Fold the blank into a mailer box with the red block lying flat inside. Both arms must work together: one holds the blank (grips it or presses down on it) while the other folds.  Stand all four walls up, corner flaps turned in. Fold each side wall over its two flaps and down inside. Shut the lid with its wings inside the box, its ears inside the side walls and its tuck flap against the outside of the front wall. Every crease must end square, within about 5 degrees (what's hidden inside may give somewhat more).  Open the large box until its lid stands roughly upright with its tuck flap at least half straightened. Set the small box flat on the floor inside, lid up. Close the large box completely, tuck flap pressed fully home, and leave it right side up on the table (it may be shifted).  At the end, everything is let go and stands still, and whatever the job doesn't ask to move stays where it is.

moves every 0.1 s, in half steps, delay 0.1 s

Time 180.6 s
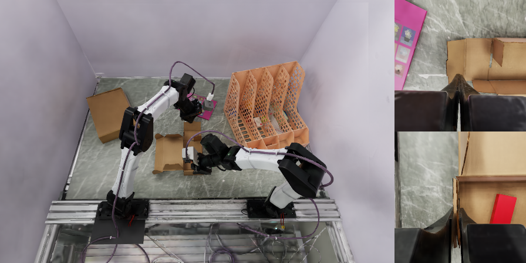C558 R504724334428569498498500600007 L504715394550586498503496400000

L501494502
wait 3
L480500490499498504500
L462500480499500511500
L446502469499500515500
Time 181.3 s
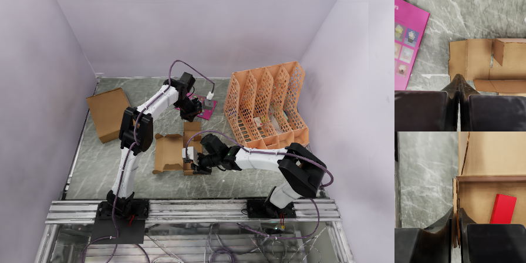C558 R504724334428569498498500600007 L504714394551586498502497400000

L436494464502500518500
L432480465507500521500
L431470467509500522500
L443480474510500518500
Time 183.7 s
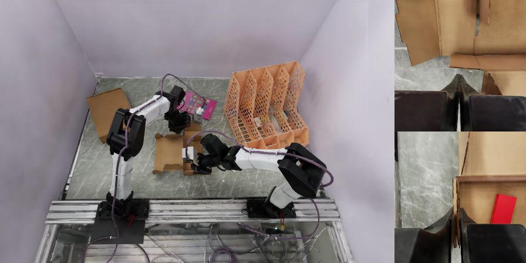C558 R504724334428569498498500600007 L489724384540592497502496400000

hold
L503504497
L503506495
L503504497
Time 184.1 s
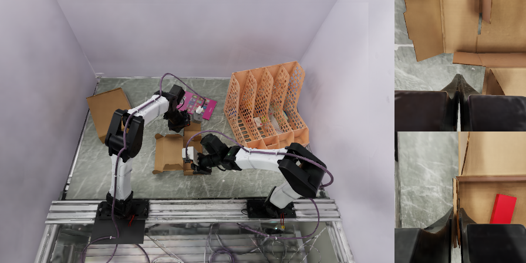C558 R504724334428569498498500600007 L489722384540592499503498400000

L501504497
L501504497
L501504497
L501504497
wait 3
L510502499
L518502498
L527502500
L532502500
L533502506
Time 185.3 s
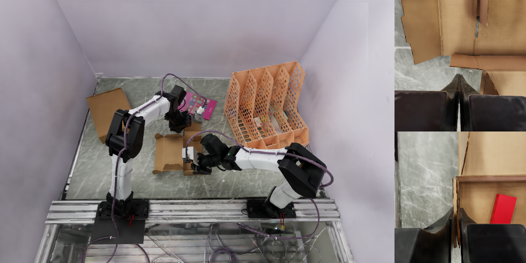C558 R504724334428569498498500600007 L490722383540592499503497400000

L531502511
L528502514
L525502513
L523502514
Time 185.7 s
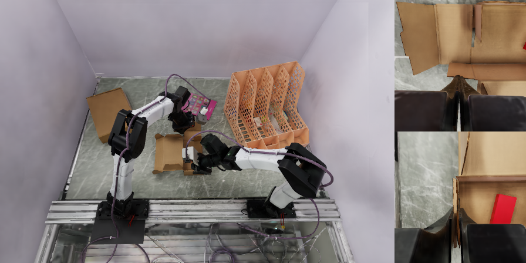C558 R504724334428569498498500600007 L494722382540592498503497400000

L525502513
L519502513
L514502512
L510502512
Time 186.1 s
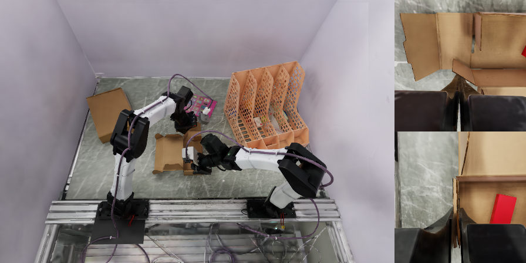C558 R504724334428569498498500600007 L496722383540592498503497400000

L508502512
L508502512
L508504512
L505504509
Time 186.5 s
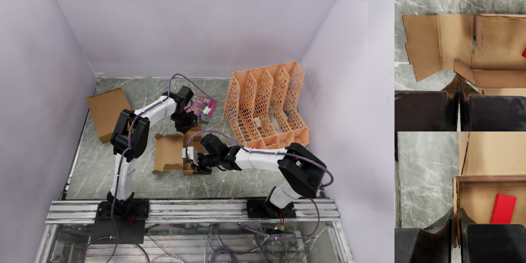C558 R504724334428569498498500600007 L497722383540592499503497400000

L501502504
hold
hold
hold
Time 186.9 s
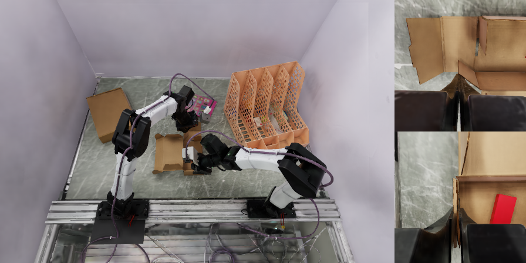C558 R504724334428569498498500600007 L498723384540592499503498400000

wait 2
L502500493
L506500486
L509502482
L511502482
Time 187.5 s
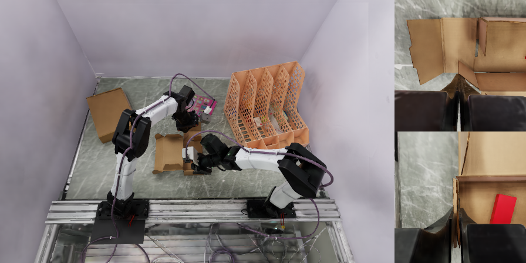C558 R504724334428569498498500600007 L498723384540592499503498400000

L509502482
L507502483
L505502484
L505502484
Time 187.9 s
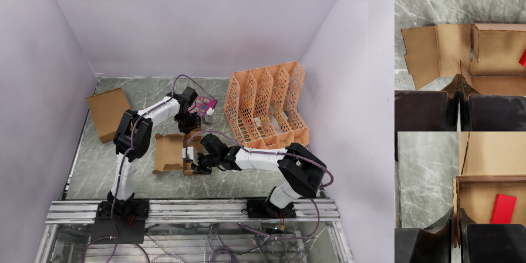C558 R504724334428569498498500600007 L500723382539592498503497400000

L505500482
L507498483
L506496486
L505492488
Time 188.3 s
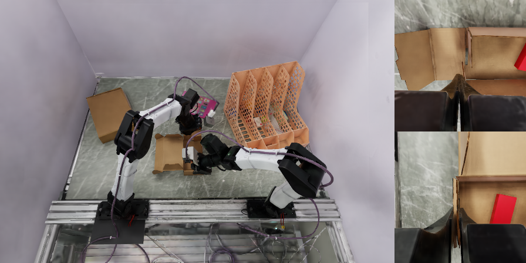C558 R504724334428569498498500600007 L502724380538592497503496400000

L501490491
L498490494
L496490495
L499488496
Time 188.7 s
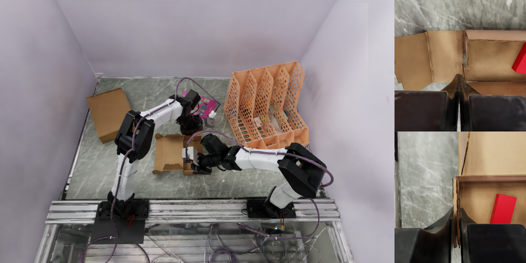C558 R504724334428569498498500600007 L502724379538592497503496400000

L499488496
L501484502
L503488501
L501496502
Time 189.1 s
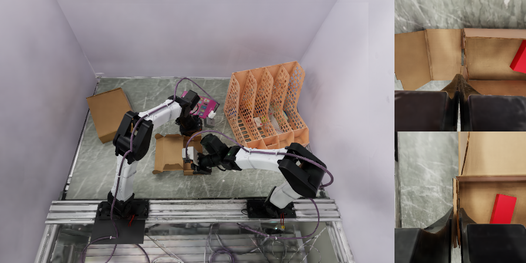C558 R504724334428569498498500600007 L502723379539592499503497400000

hold
L499506498
L499504498
L499504498
L499504498
L499504498
hold
L499504498
L499504498
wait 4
L499502509
L500502519
L500500525
L501500529
